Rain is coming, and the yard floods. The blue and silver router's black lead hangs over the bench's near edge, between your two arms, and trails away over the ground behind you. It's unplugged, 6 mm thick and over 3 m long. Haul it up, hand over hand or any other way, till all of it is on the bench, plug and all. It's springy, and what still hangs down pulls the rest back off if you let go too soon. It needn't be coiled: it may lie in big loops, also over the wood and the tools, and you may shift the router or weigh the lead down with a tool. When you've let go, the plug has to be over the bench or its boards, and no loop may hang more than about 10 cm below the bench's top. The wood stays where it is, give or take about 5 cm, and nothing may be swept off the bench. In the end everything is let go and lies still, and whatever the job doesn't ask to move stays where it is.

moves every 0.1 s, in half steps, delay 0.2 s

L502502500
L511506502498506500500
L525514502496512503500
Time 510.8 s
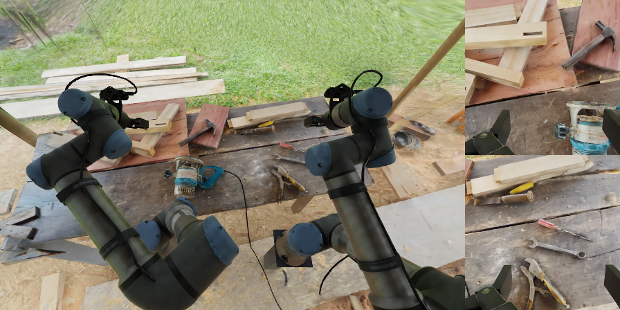C558 R584657386498586551600503500087 L404661388501587549600499500087

L539524503494518503500
L551532503492524503500
L563540503490530504500
L577546501489536506500
L590554495487540508500
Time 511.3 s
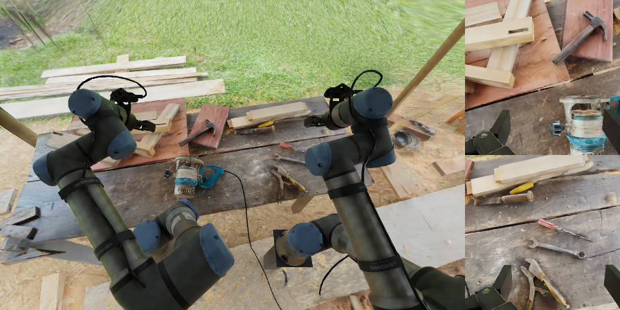C558 R584657386498586551600503500087 L411665389505589545599500488087

L600558489488546510500
L608564482486552511500
L615568474486556513500
L622572463484560513500
L625576450487564516500
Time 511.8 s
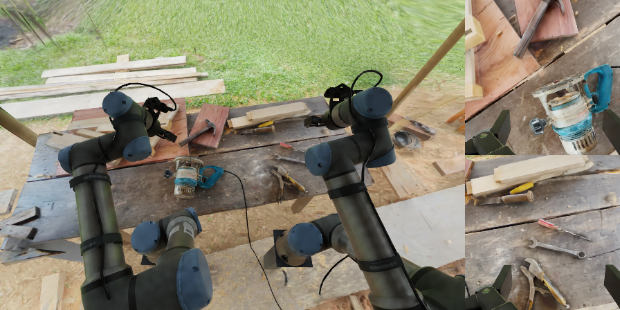C558 R584657386498586551600503500087 L435679386513594531587504450087

L627578438487568516500
L625580424487570518500
L621580412487572520500
L615582399488574522500
L607582389490576522500
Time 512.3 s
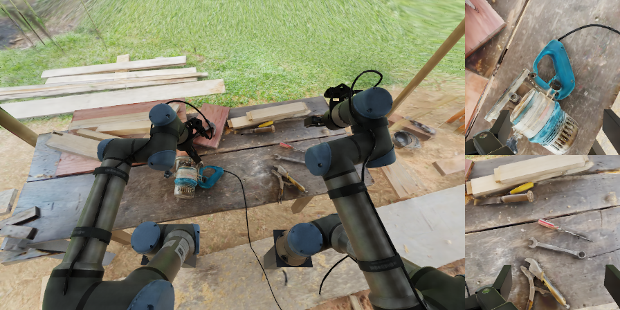C558 R584657386498586551600503500087 L464697372512598514549506413087

L597582376492578524500
L585578368494580523500
L572578362496580525500
L555574361496580525500
L541572359498580525500
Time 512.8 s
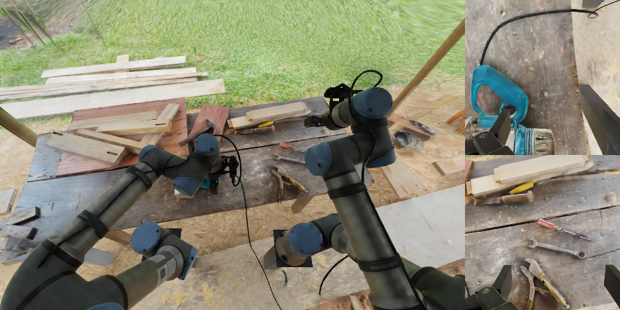C558 R584657386498586551600503500087 L485714344499600504489504401087

L527568360498580525500
L513566362502578524500
L500562368504576524500
L489556376506574523500
L480552384506572521500
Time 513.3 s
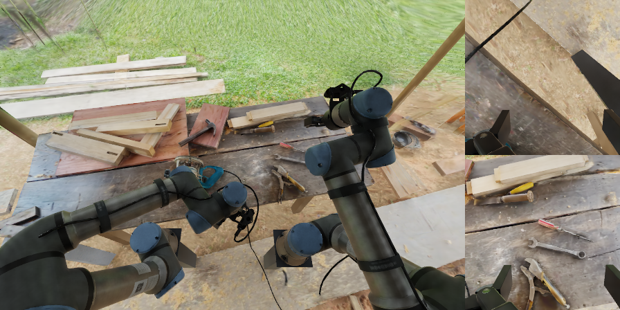C558 R584657386498586551600503500087 L491730313483598510433496426087

L474548393506568521500
L467544404507564519500
L466540417507560519500
L461536425509558515500
L463530435507552515500
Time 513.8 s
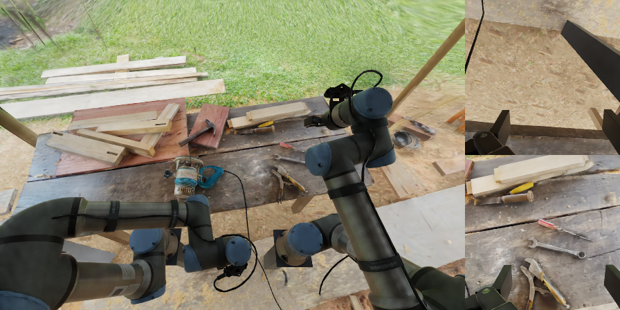C558 R584657386498586551600503500087 L486739291477594524408487464087

L462526446508546511500
L468522457506540511500
L470520467506534509500
L477514473505526507500
L483510481505520505500
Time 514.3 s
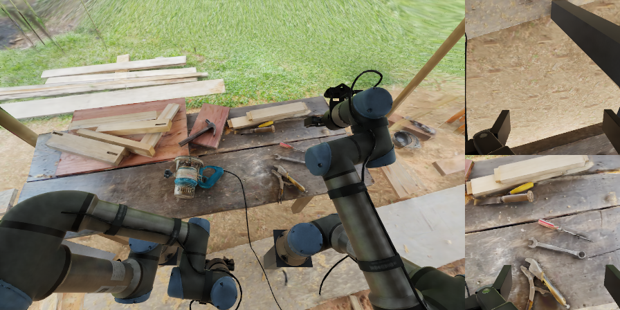C558 R584657386498586551600503500087 L478746277480590538403477502087

L490506488502512502500
L495504497500506502500
hold
hold
hold
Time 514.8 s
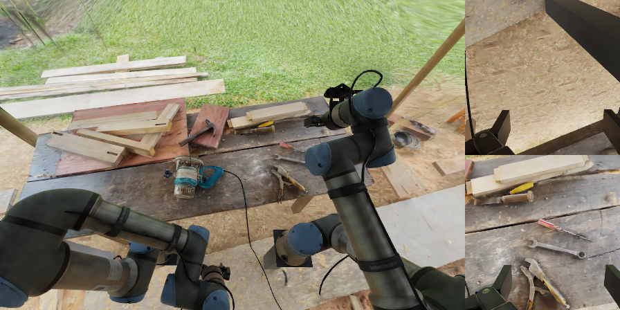C558 R584657386498586551600503500087 L475747275482589542404475510087

hold
L504502497
L517504495500498498500
L539510489499498494500
L562516483498496490500
L581526478496496489500
L599536471496494487500
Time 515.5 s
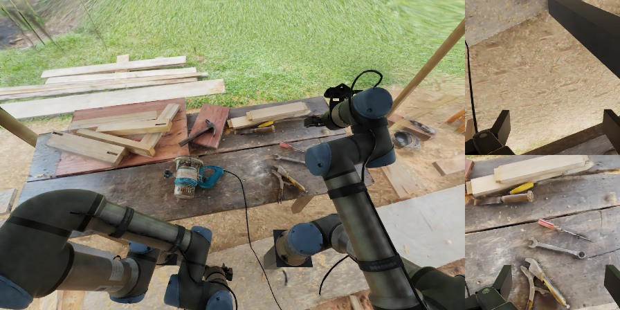C558 R584657386498586551600503500087 L479749274483589542403477510087

L614548468495494485500
L626562464495492483500
L635576461493492481500
L641590458493490481500
L645606457492490479500
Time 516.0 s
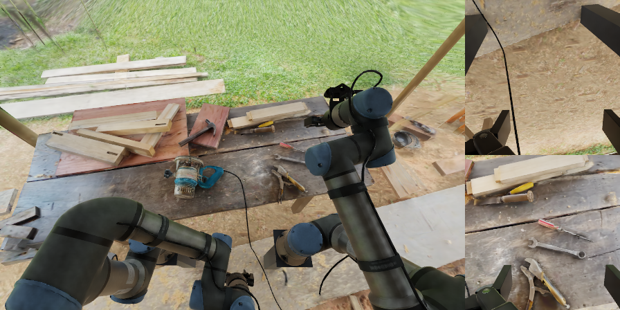C558 R584657386498586551600503500087 L503759267491592538401488505087

L645624457492490479500
L639642458490490477500
L629656460490490475500
L615670462490490475500
L600682465490490475500
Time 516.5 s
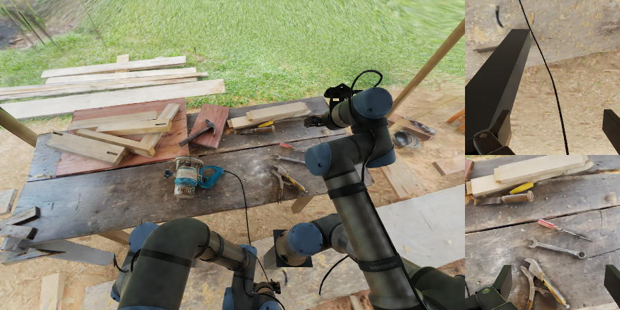C558 R584657386498586551600503500087 L538789257506595530400507497087

L583690466488490478500
L562694471488490478500
L542696475488490478500
L521694480488490478500
L499688484488492478500
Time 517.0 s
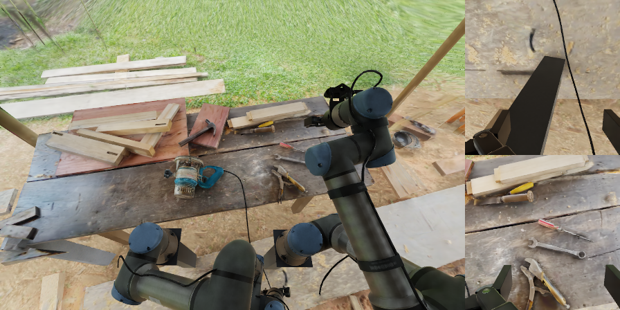C558 R584657386498586551600503500087 L555827251520595524403523488087

L482678489488492480500
L464668494488492480500
L455652498489492482500
L443638500489494484500
L440618502491496485500
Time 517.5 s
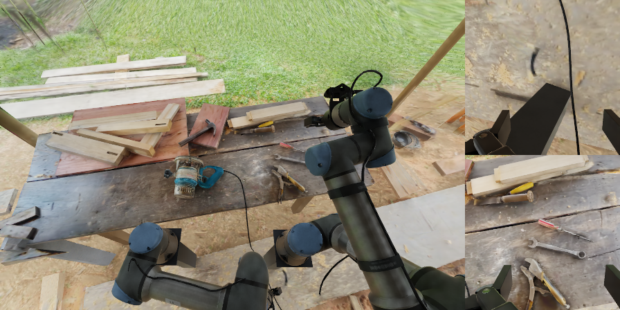C558 R584657386498586551600503500087 L552871248536592517410539478087

L438600502492496487500
L444582503492496489500
L452564502495496493500
L462546502497498494500
L476526502
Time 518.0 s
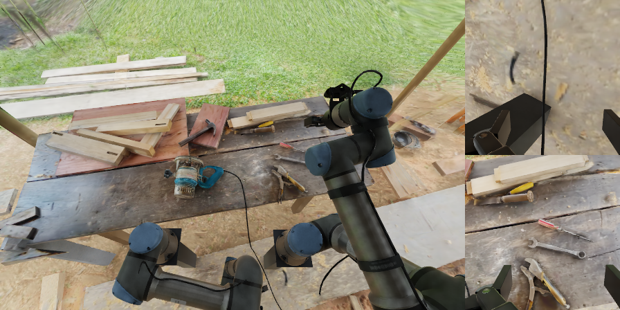C558 R584657386498586551600503500087 L539893249544589512415545473087

L490512502
hold
hold
hold
hold
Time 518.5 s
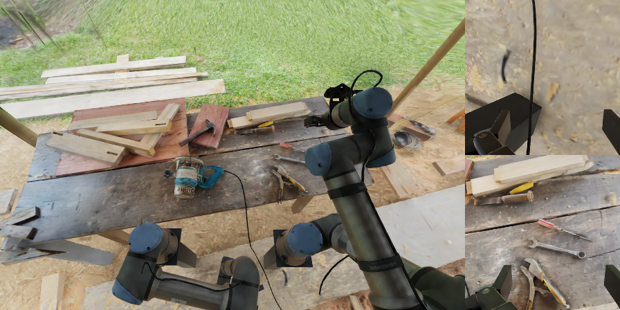C558 R584657386498586551600503500087 L536896249545588512416547472087

L504508499
L518528501
L537558504500502502500
L556584509
L567600513501502506500
L574606516501502506500
L576604518501502508500
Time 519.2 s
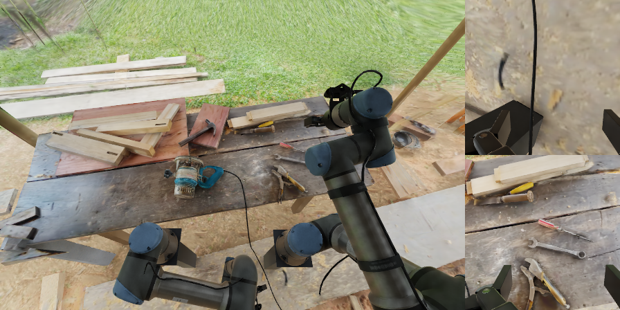C558 R584657386498586551600503500087 L545909250544589512415546473087

L572594518501502506500
L564582520501502506500
L552568520501502506500
L541550517
L524530510
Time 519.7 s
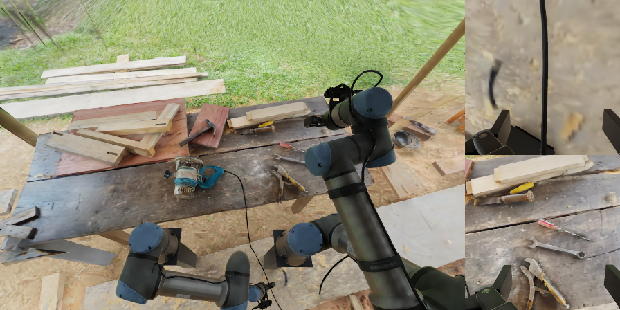C558 R584657386498586551600503500087 L561929254540591512413542475087

L511512504
hold
hold
hold
hold
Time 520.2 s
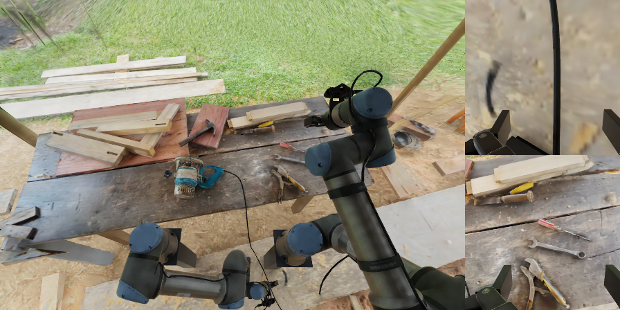C558 R584657386498586551600503500087 L564933256539591512412541475087

L500500500500502500460
L500500500500502500460
L500500500500502500460
L498500500500500500460
L498500500500500500460
L498500500500500500460
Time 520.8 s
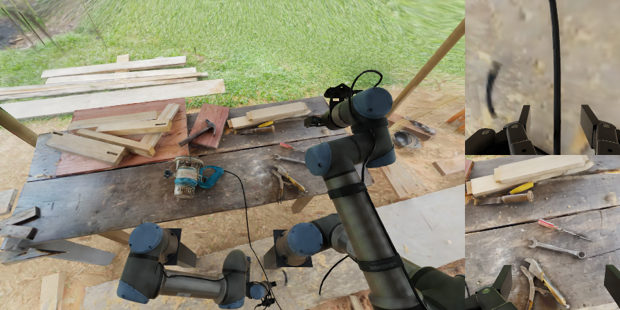C558 R584657386498586551600503500087 L564933256539591511412541476047

L500500500500500500473
L500500500500500500489
L500500500500500500493
L500500500500500500493
L500500500500500500493
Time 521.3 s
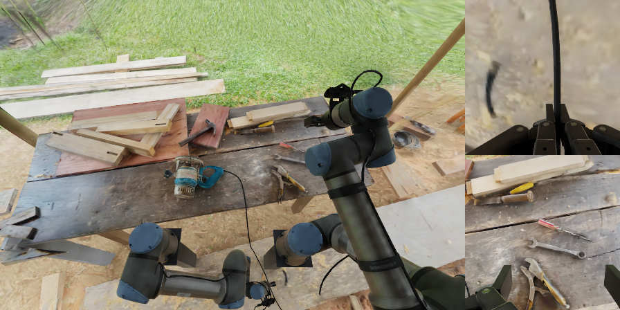C558 R584657386498586551600503500087 L564933256539591512412541476007

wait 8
L492478499500498502493
L484454501500494502493
L471412499499490504493
L467386497497488505493
L461370495495486507493
L463368496497486505493
L461370495497486507493
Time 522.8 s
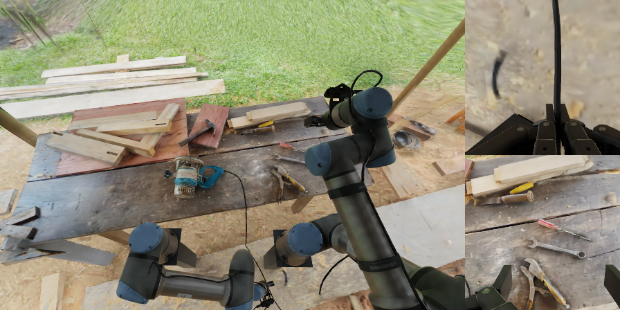C558 R584657386498586551600503500087 L558918256535593513412537470007

L459370497497486507493
L459370495497486507493
L459370497497486505493
L459370497497486505493
L459372497495486505493
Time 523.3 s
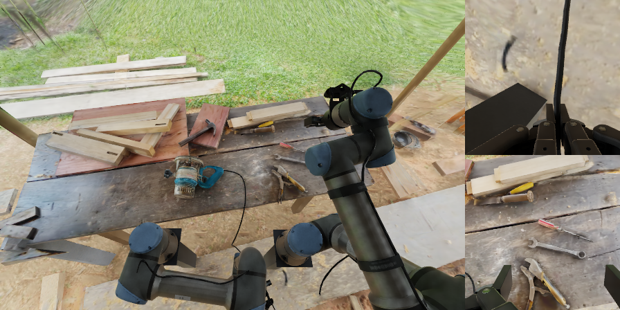C558 R584657386498586551600503500087 L547886255528595514415531458007

L459370495495486505493
L459370497497486507493
L458370501497486507493
L460370505497486507493
L459372511497486505493
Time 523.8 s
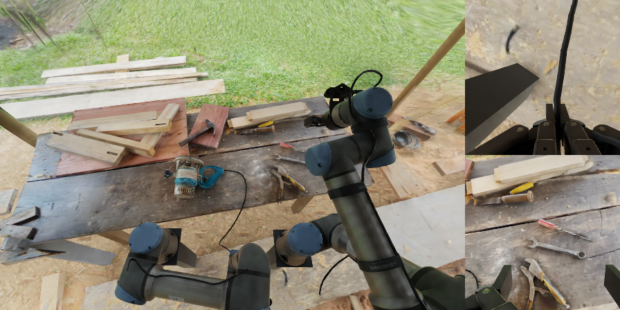C558 R584657386498586551600503500087 L537857255521597514419526448007

L460372515497486505493
L459374521497488505493
L460372525497488507493
L463372531497488505493
L463374533497488505493
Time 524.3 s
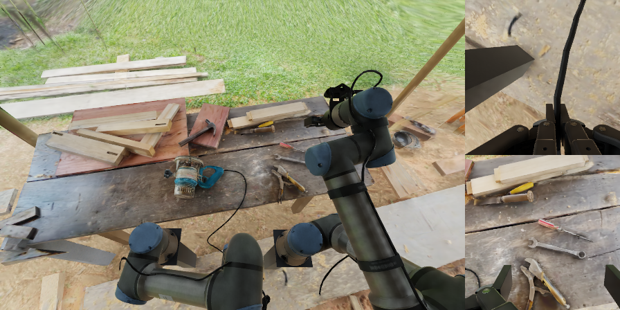C558 R584657386498586551600503500087 L528832258516598514423521440007

L464376537497488505493
L464376539497488505493
L465376543497488505493
L465376543497490505493
L465376543497490505493
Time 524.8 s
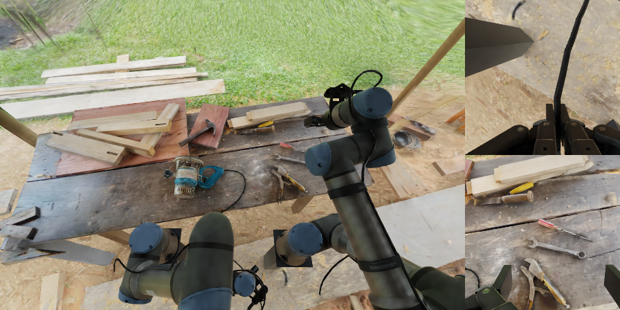C558 R584657386498586551600503500087 L518801267510599513429516432007

L463376543497490505493
L463376543499488504493
L463376543499488504493
L463378543498488502493
L463378545496490503493
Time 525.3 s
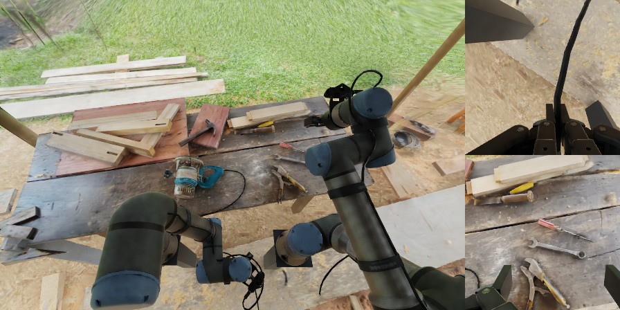C558 R584657386498586551600503500087 L510776276506599512433512426007

L462382551498490502493
L465382557498488502493
L464386565500488500493
L465386569502488500493
L464392575504490499493
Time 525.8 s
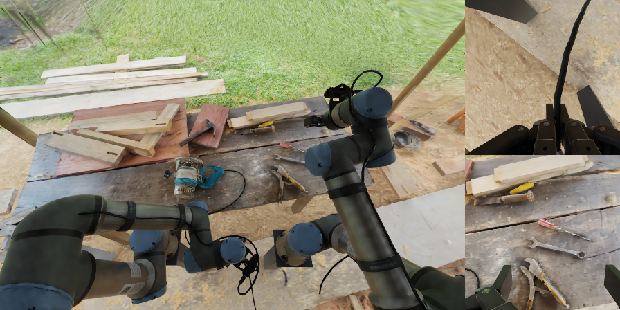C558 R584657386498586551600503500087 L501747288502599510441509420007

L467394581504488497493
L466400587504488497493
L467402591505488495493
L467406595507488495493
L468410597507488495493
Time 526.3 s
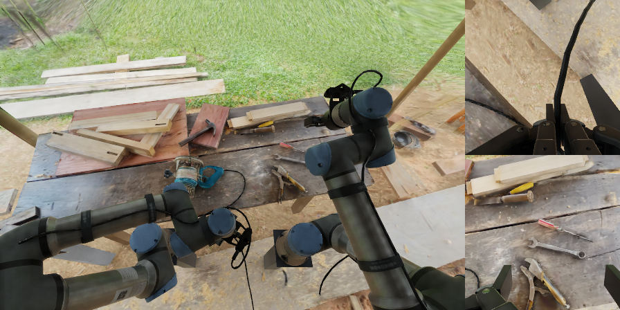C558 R584657386498586551600503500087 L493724307502599513448512415007

L468410597507488495493
L466410597505488495493
L466410597507488495493
L466410597505488495493
L463410595507490495493
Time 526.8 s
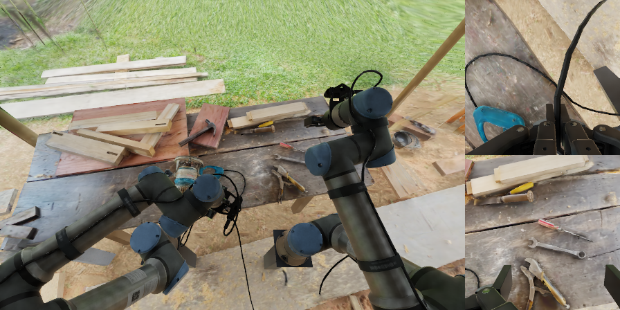C558 R584657386498586551600503500087 L485704328504598518457518411007

L459408594505490495493
L450408588507488495493
L443408583505488495493
L432410575506488497493
L427410571504488497493
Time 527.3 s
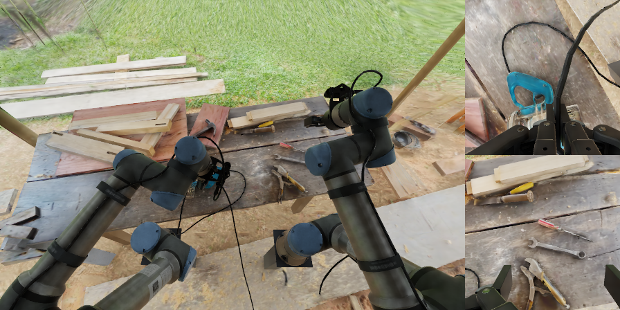C558 R584657386498586551600503500087 L475684349506597523466524409007

L417412561504488497493
L412414556504488497493
L402418545504490499493
L400418541504488499493
L395420536502490500493
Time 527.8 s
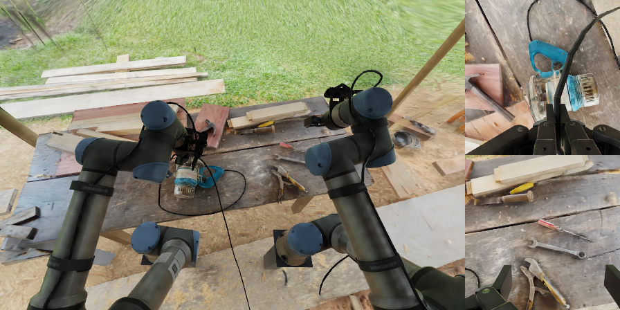C558 R584657386498586551600503500087 L458667362505596526474526407007

L394420534502488500493
L394422534502490500493
L396424534502488500493
L394424534502490500493
L394424534502490500493
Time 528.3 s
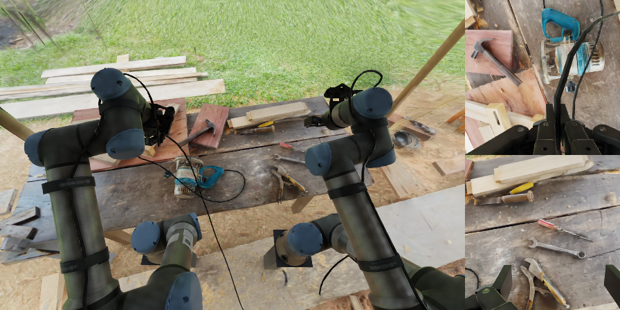C558 R584657386498586551600503500087 L432648371503596528483528406007

L394422534502490500493
L395422536502490500493
L395422536502488500493
L393422536502490500493
L394422534502488500493
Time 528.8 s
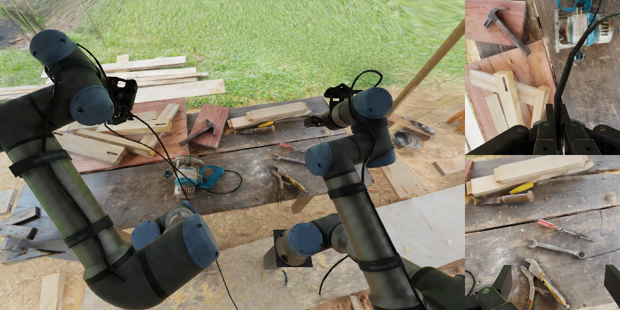C558 R584657386498586551600503500087 L411632377501596529490529405007

L392424535502490500493
L394424534502488500493
L394424534502490500493
L414436529502492500493
L433452522502494500493
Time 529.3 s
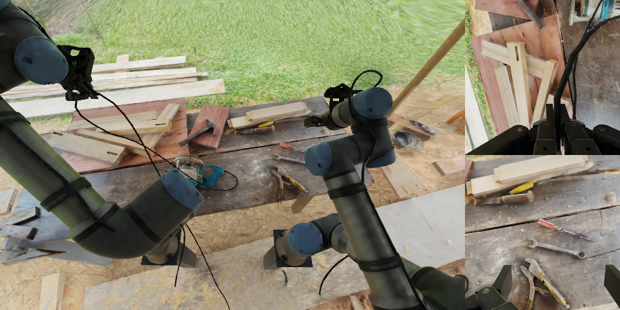C558 R584657386498586551600503500087 L384613386498595531499531405007

L466476512
L485488505
hold
hold
hold
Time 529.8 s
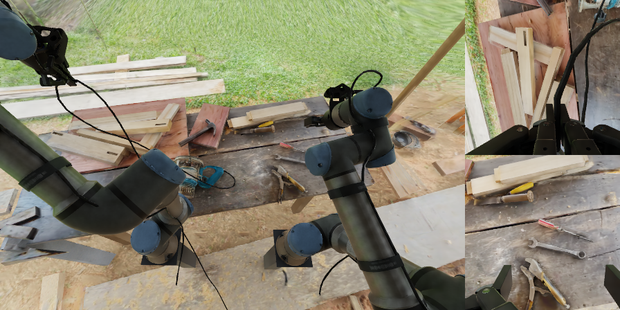C558 R584657386498586551600503500087 L376607389498595531502531405007

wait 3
R494504501
R479514506496500503500
R455532510492498503500
R431550514489496506500
R407568512485496505500
R386582507481496505500
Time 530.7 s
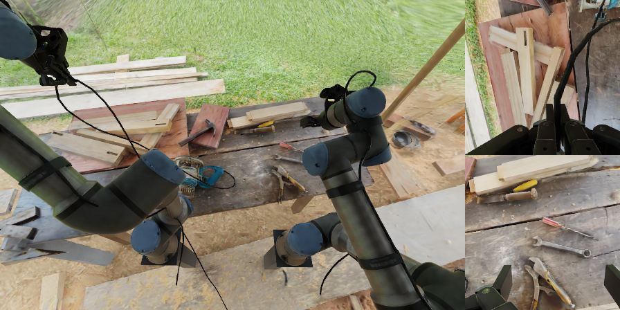C558 R578661387496588548600505500087 L376607389498595532502532405007

R366594498476496504500
R353606484476494502500
R344614468474496500500
R341622448475496496500
R344624429474496492500
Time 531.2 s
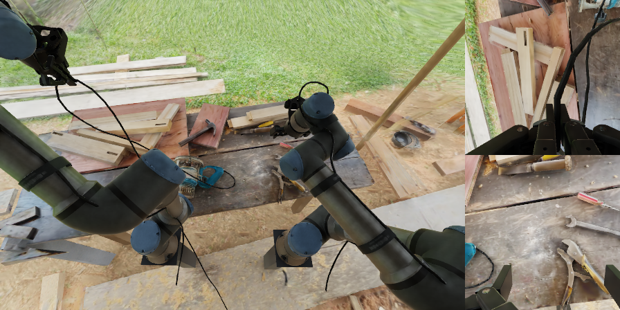C558 R548682386492594533600508503087 L376607389498595532502532405007

R350628408477496486500
R364628393481496483500
R380628376484498478500
R399622369490498477500
R420616361494498475500
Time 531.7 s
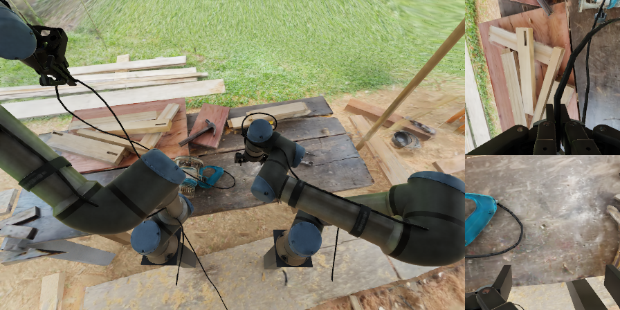C558 R516711365501599516600498505087 L376607389498595532502532405007

R442612364500496476500
R463604366504496475500
R481596375508496478500
R495584387513496480500
R506574402515496483500
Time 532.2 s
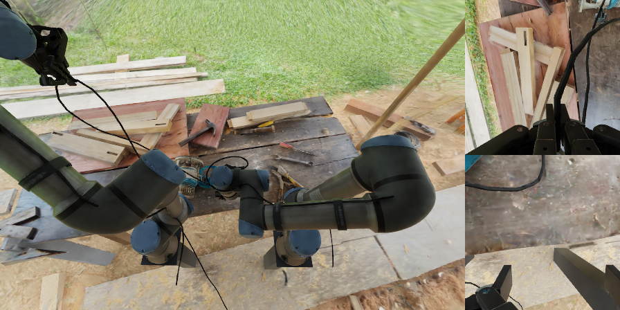C558 R503735335519597516598479507087 L376607389498595532502532405007

R512564415516496485500
R519554430516496487500
R521546444514496489500
R519534458513496492500
R515526471510498496500
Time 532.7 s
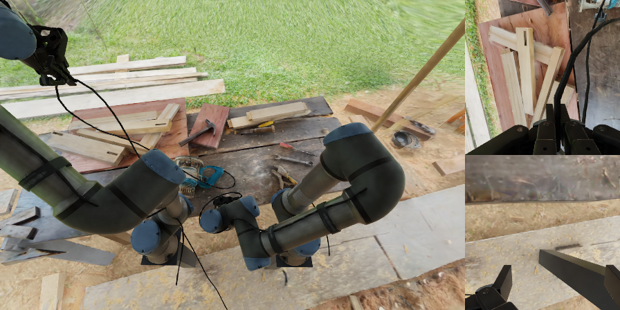C558 R505749316529591528594468507087 L376607389498595532502532405007

R509514482506498497500
R505508493
hold
hold
hold
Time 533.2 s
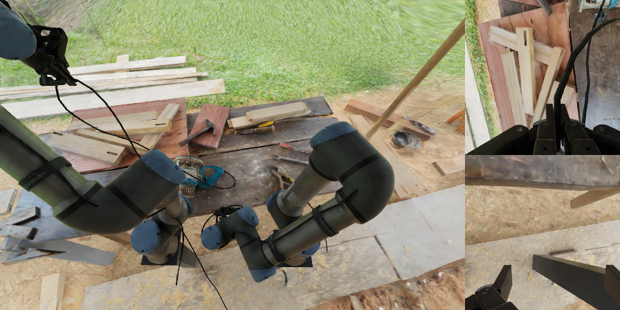C558 R507753312531589532594465506087 L376607389498595532502532405007

hold
R495500497
R484504489502498502500
R463512476503496504500
R445522461503494506500
R428532447503492506500
R417542431505490507500
R407554416506488509500
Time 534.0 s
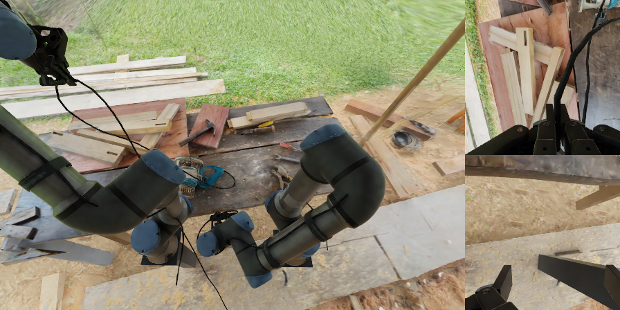C558 R500755307528590534594467509087 L376607389498595532502532405007

R402568401506486509500
R402586387506484509500
R406604374506484511500
R414622362504482513500
R427638356504482513500
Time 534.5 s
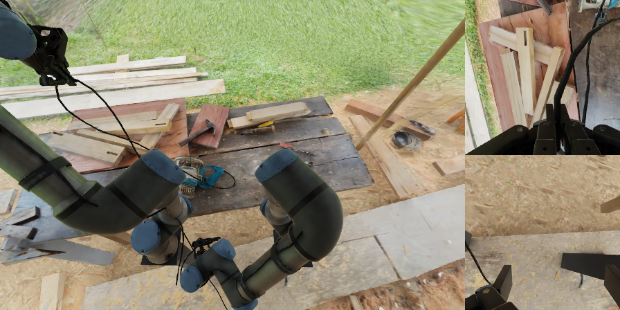C558 R477772283517590541595474518087 L376607389498595532502532405007

R443652354504482513500
R459666355502482514500
R478678360503482516500
R498688368501480516500
R515694384501482516500
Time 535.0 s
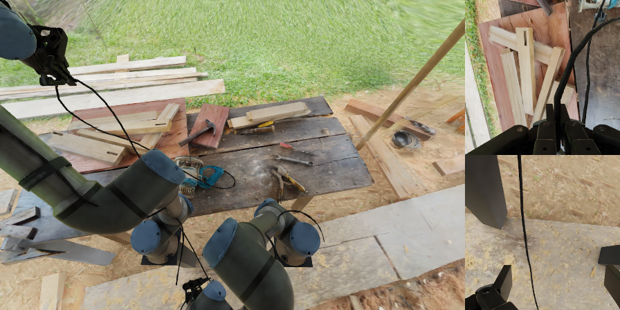C558 R465807251501590544594484531087 L376607389498595532502532405007

R530694402500482514500
R541690420500484514500
R550684437498484513500
R555674456498484513500
R556660474498484511500
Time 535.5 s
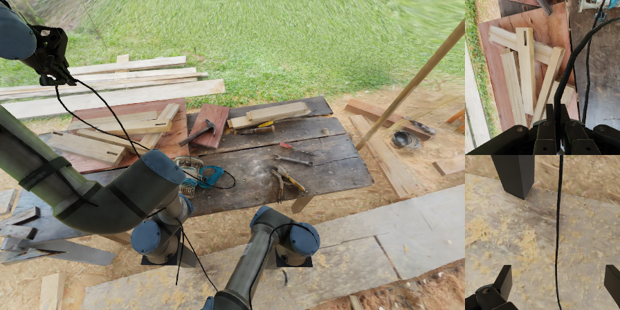C558 R471850228484589542590495544087 L376607389498595532502532405007

R557642488498486511500
R551624500497488509500
R546604506497492509500
R536582510497492507500
R526558510499494504500
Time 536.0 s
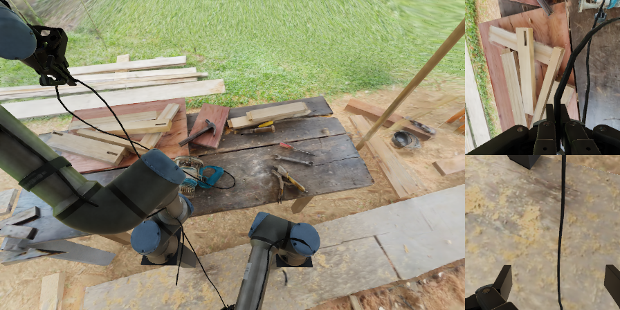C558 R483881225473589538585503553087 L376607389498595532502532405007

R515534508
R507516505
R500504502
hold
hold
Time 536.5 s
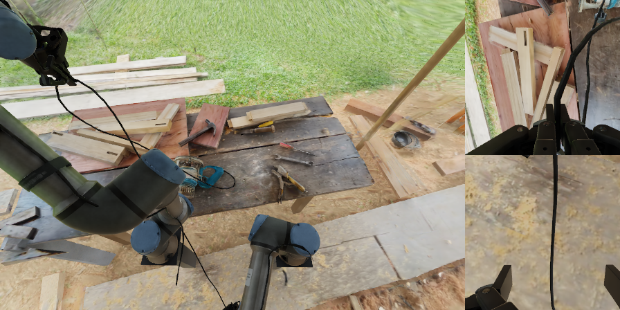C558 R486889226471588537583504556087 L376607389498595532502532405007

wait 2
R493520507
R477568522
R459626545
R451660567
R458656576
R474610561
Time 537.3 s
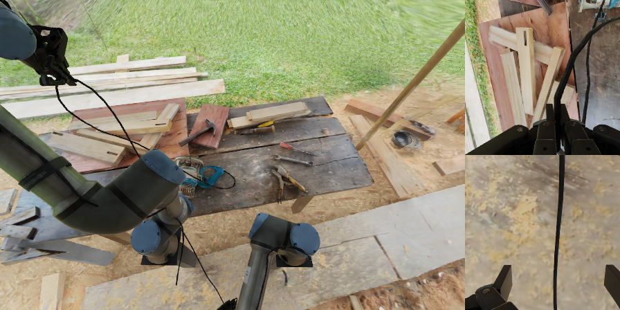C558 R480907232471588537583505556087 L376607389498595532502532405007

R489552532
R498512511
hold
hold
hold
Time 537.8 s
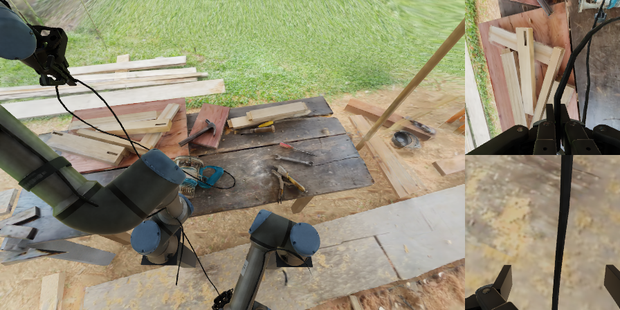C558 R477921240471588537583504556087 L376607389498595532502532405007

R500500500500500500460
R500500500500500500460
R500500500500500500460
R500500500500500500460
R500500500500500500460
R500500500500500500460
